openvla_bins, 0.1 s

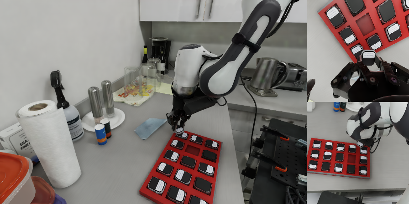R 108 113 653, -4 87 50, -84 24 -48, 41. Camera 483, 2 -88 -48

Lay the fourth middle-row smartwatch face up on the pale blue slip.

122 124 135 127 141 135 4
